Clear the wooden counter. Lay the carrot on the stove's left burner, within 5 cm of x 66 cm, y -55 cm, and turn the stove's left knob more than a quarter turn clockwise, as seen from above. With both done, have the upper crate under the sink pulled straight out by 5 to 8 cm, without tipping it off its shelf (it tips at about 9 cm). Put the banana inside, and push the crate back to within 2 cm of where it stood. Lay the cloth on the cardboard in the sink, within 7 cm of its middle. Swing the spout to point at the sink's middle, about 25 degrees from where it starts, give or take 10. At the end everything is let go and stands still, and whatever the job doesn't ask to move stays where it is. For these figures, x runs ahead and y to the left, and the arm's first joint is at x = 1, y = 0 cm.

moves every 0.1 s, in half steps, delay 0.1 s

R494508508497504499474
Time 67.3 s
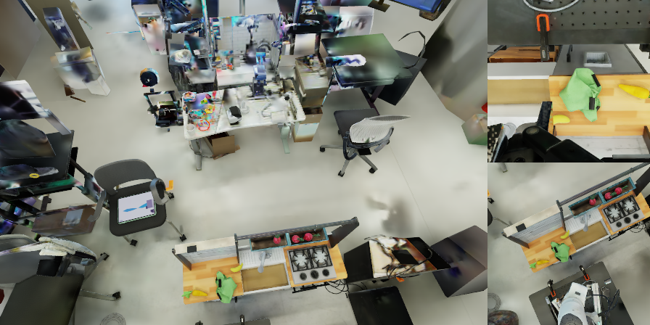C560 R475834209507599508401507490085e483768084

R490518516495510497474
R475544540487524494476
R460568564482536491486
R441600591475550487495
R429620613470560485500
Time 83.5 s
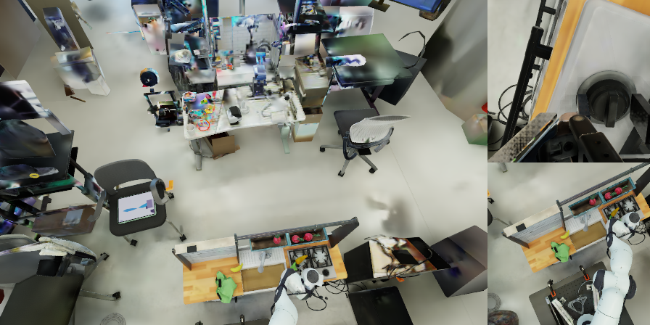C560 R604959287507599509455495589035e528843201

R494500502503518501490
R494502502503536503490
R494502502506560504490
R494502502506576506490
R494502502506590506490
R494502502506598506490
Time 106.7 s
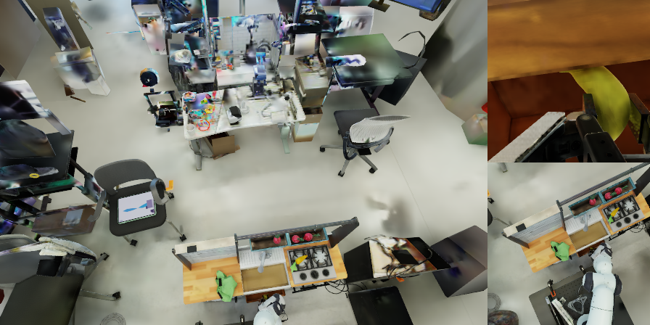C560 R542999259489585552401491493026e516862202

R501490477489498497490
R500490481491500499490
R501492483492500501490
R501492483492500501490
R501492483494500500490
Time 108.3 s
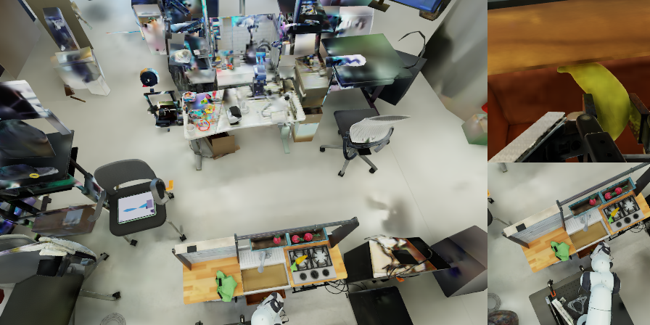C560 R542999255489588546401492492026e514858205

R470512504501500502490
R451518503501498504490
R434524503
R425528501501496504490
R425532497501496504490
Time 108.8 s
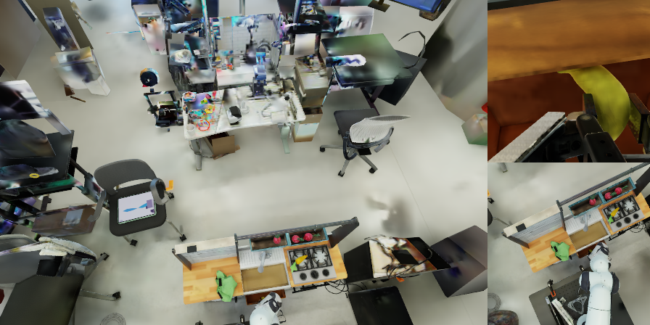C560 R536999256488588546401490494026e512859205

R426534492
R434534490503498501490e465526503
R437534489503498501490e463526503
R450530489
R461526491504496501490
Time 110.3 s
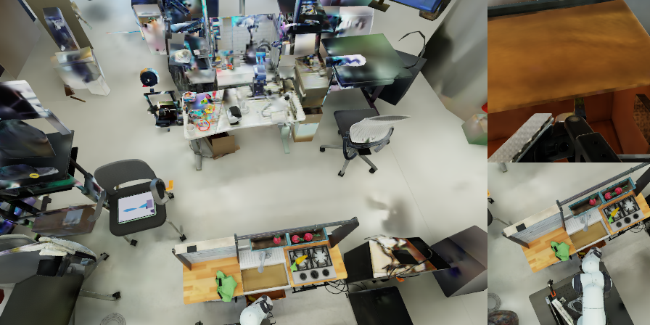C560 R520999253485587547401487493040e503863207

R499502504
R499500504
R499500504
hold
hold
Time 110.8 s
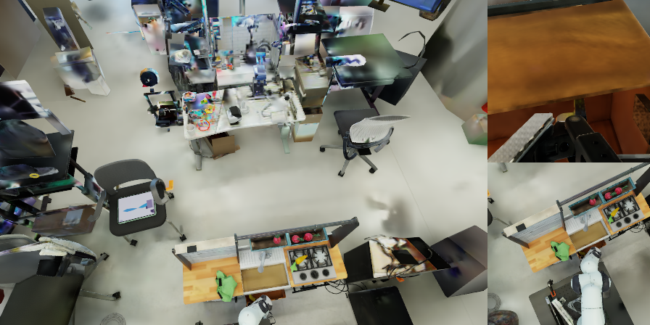C560 R520999253485587547401487493039e501864208

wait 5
R506492500
R509480501
R519472513501498502500
R526464523503496503500
R545464540507488508500
R560468554509482514500
R579464544514486518500
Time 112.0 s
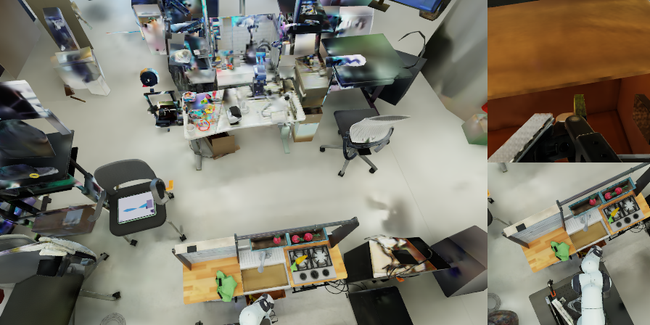C560 R525999257483586548402486490039e503863207

R593462529518494524500
R601460505523502524500
R601460488524508528500
R603456481521514525500
R603452481515520520500e588484453
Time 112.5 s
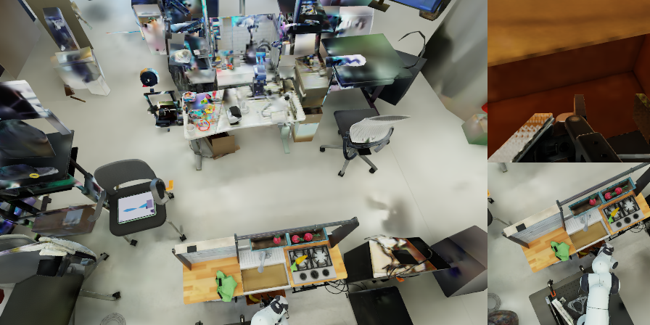C560 R543999260472577558404475487039e514862203

R605442487505528515500e574464468
R606430495497534511500
R606410503489542506500
R606398503482548502500
R602378496473556500511
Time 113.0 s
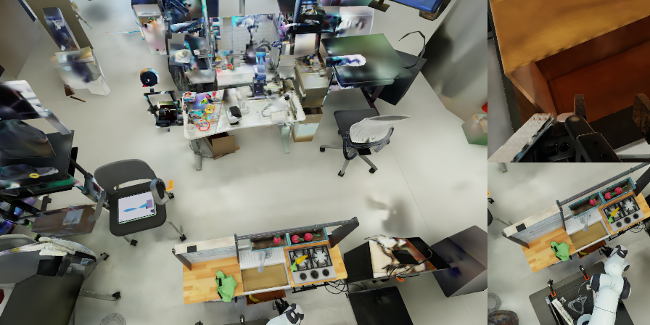C560 R566999257480574564405469507039e526858197

R596364490470562499511
R586342485468568500510e501332535
R576328482468570500500e490326533
R561314493472568498500
R550306505478566497500
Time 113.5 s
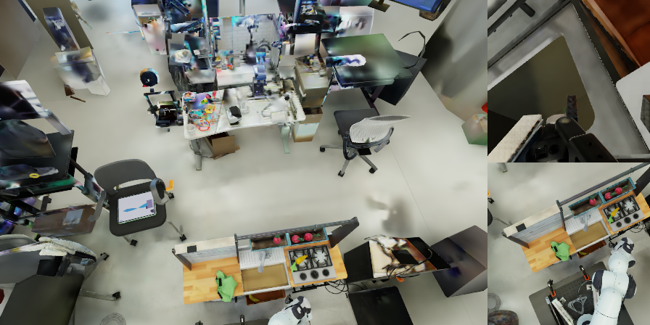C560 R590987257508584553416477549051e527839202

R529314539486556496500
R515324565492548496500
R495354602501534496500
R484380627507524496500
R477408648513514494500
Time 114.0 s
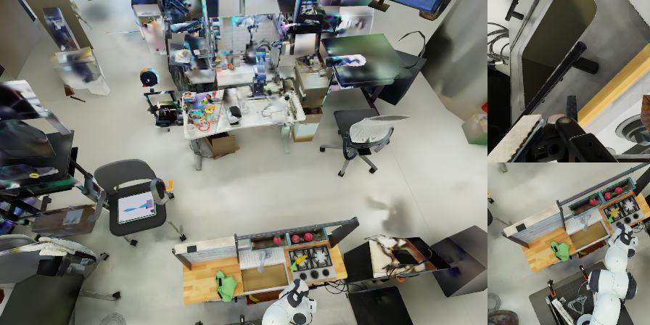C560 R599956270528586544436482575051e520821207

R478428660515506493500
R482446651517502493500
R488460638516500491500
R497476602512500492500
R503486573508500493500
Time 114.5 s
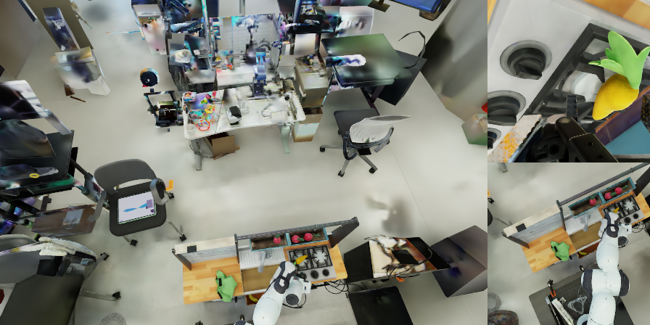C560 R594942298531580552438475575051e514822210

R509494541504500492500
R513496521502500493500
R514496510500500494500
R510494505
R509494503
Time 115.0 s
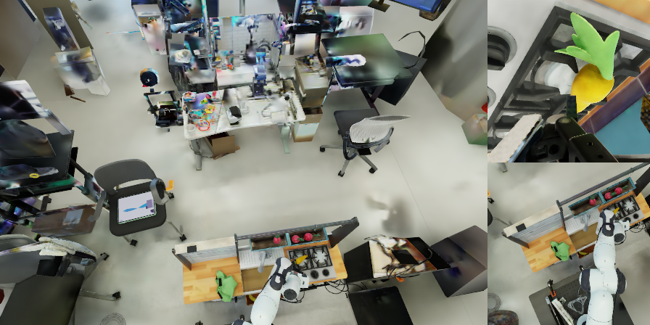C560 R593942305532578554438474574051e513827211

R509492503
R508494504
R503498503
hold
hold
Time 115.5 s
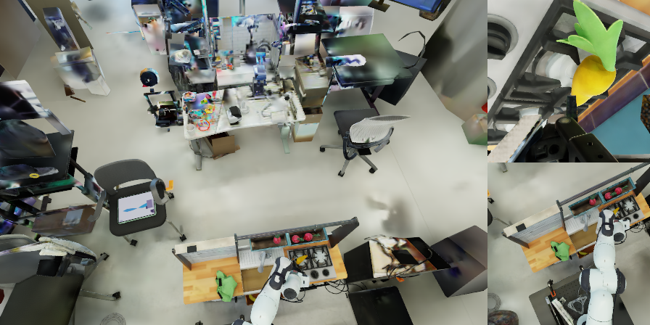C560 R594941305534577554438476574051e513828211

hold
hold
hold
hold
hold
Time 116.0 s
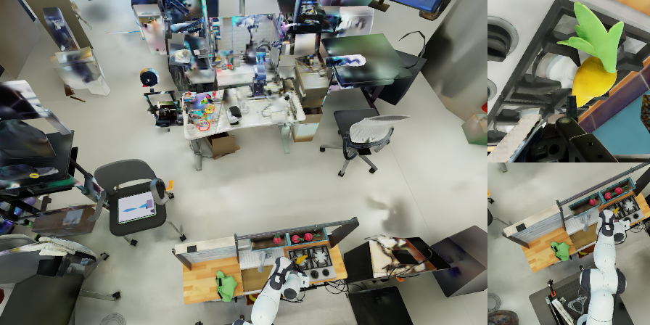C560 R594942305534577554438475574051e513829211

hold
R502510506503500501500
R506520513503502501500
R514538523505504503500
R518552530505504503500
R519562534
R518564536
R512556536
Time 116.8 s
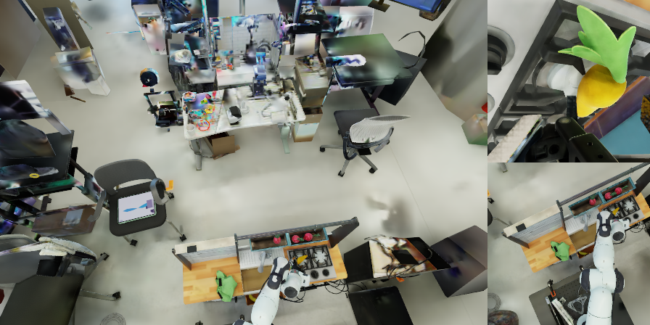C560 R597948308534577554441473576051e513837210

R506548538
R500530532
R496516527
R494506521
R495498518
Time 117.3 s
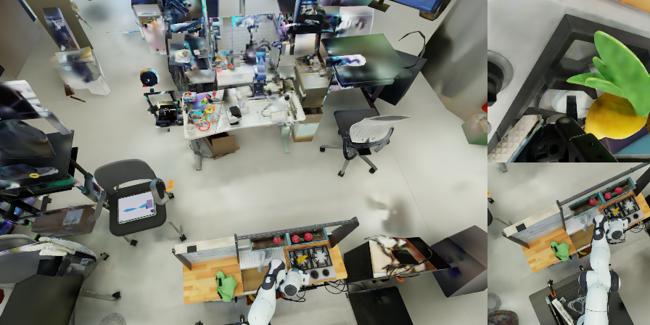C560 R599955311535576554441473576051e512851208

R496498514
R495500510
R496502506
R497504503
hold
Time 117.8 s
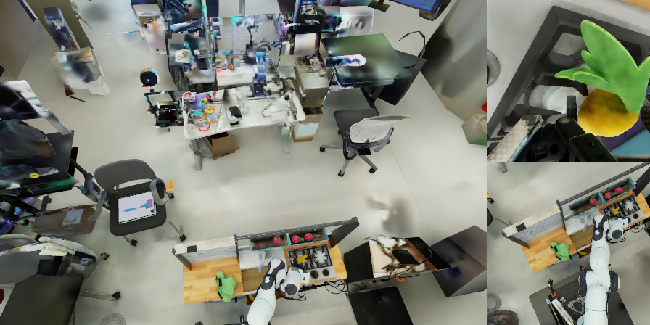C560 R599954313534576555440473575051e512853208

hold
hold
hold
hold
hold
R501498497500502500460
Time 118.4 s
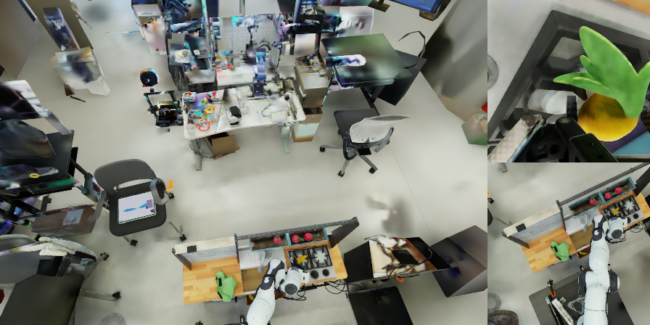C560 R599955313534576555440473575051e511853208

R501498497500502500460
R499498498500502500460
R494498502501500502460
R489498506501500502469
R489498506501500502471
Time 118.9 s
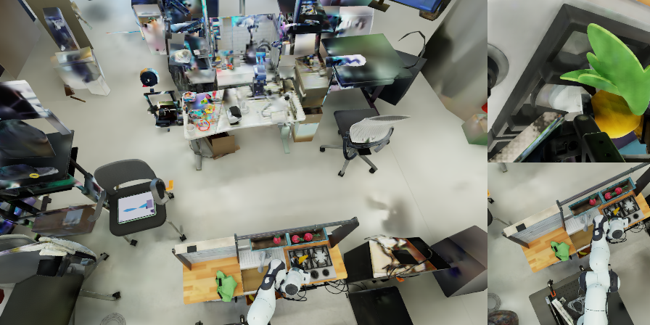C560 R600955312535576555440473575029e512853208

R489498506501500502471
R489498506501500502471
R487486504
R484472503
R475438481
R467406458497500503490e523320520
R470398400486498509490e541268504
R477402345477496514490
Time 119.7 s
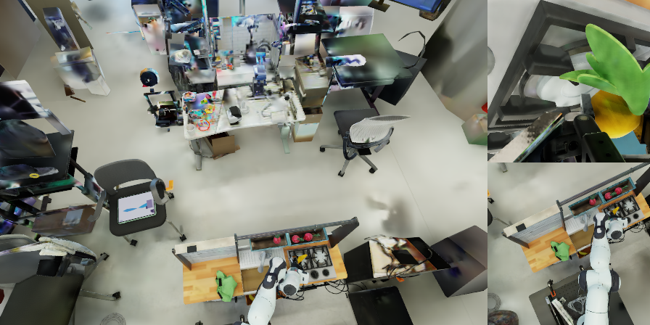C560 R597949312535575556441471576029e512844209

R482438296471494520490
R476482256464494524490
R459538236461494529490
R448568241462494533490
R442588269467490534490
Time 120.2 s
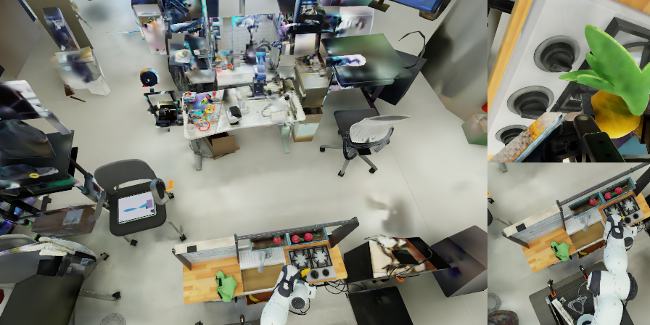C560 R597942285526585546444475579029e520815206

R444596293469488535490
R441606324474488536490
R441614345476490535490
R436626367480490536490
R435638382481490538490
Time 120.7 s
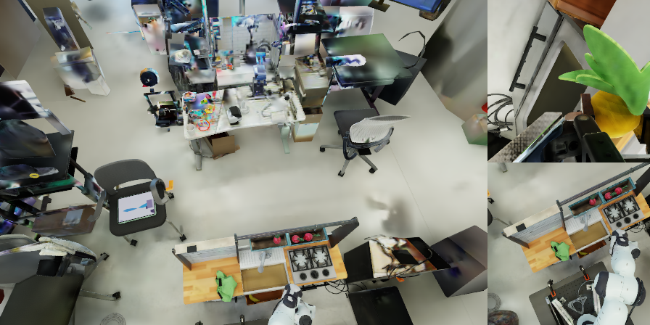C560 R585962254502594533444474578029e525812201

R427648398483490539490
R426652406485488538490
R425650425489490537490
R425648438491490537490
R428638452494490533490
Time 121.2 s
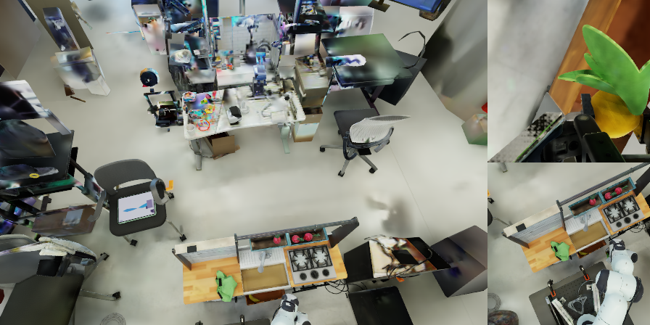C560 R565987238474594523445466576029e529826201

R430632460495492531490
R432620472498494528490
R434612479502496527490
R436600491505500522490
R441592498506502519490
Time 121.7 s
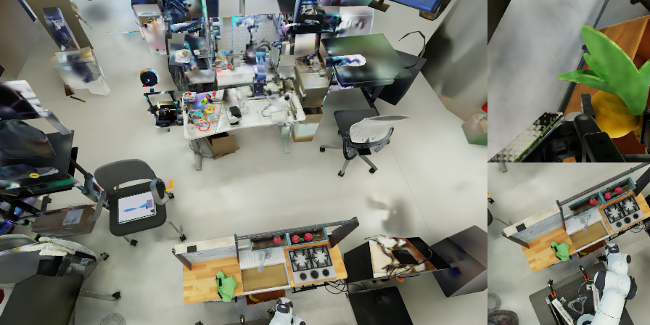C560 R546999233454587519448456573029e529845199

R458574505507504515490e510586459
R472556511507504510490e510570461
R496536508506506506490
R515522501505506503490
R523514495
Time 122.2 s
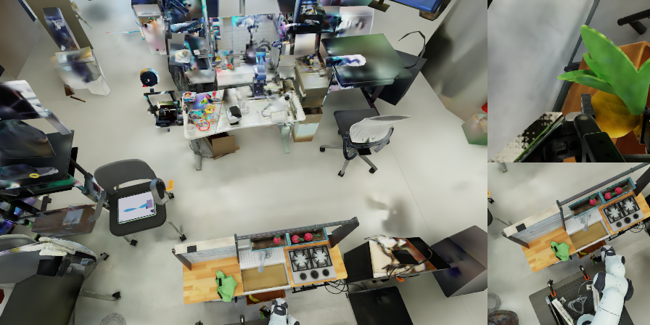C560 R535999236446581522452449571029e529857195

R522512491
R519510488
R517510486
R512510486
R510508491
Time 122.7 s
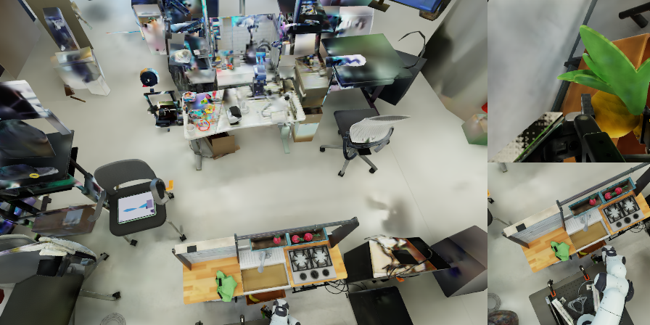C560 R537999235447581523453448572029e530858194

R503504497
hold
R497498503
R497498503
hold
